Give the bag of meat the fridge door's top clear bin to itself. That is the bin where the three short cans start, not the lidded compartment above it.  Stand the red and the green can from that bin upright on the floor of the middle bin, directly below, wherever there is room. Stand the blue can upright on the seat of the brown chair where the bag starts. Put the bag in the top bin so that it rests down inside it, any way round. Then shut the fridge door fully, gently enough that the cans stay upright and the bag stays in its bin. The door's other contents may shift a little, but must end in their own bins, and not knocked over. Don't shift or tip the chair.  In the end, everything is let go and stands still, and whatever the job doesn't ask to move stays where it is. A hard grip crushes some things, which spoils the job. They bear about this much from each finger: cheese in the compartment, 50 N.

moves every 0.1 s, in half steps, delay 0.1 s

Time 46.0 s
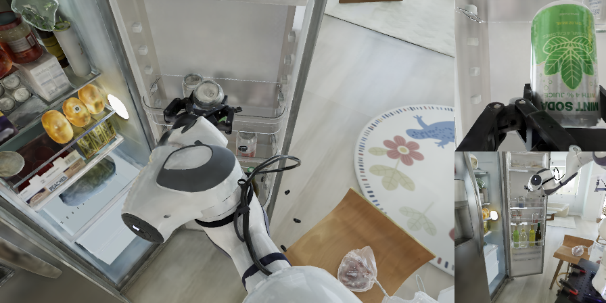C552 R488615368524510597403501524067e529575213

R487612408551502488490
R479634444549500488490
R474642473547498491490
R467644496546498491490
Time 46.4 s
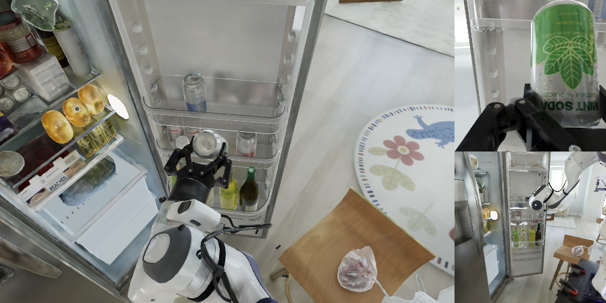C552 R488637356526488596404502527067e525576214

R468622530542496493490
R470598556538496494490
R481558588534498495490
R489522613530498496490
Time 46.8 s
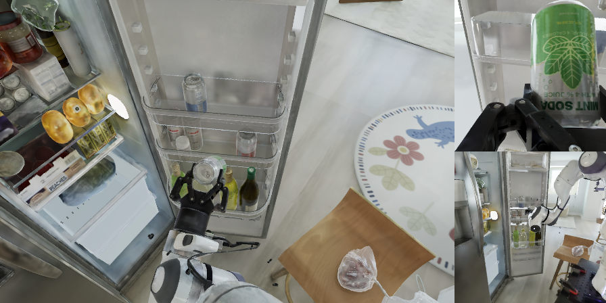C552 R486659359524474593403502526067e522587232

R491494606527500498490
R489478590522500497490
R485470556518500498490
R478468530516498497490
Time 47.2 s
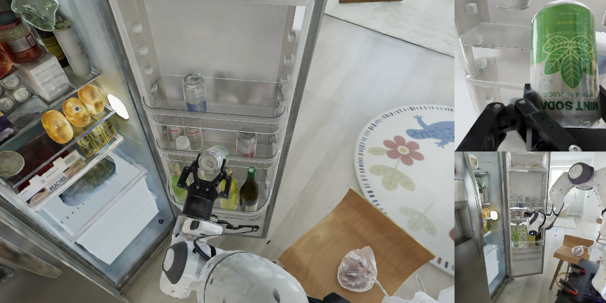C552 R488663372525468591404501526067e520597243

R477466514514498498490
R479466507511498496490
R480466504511498496490
R483466506511498496490
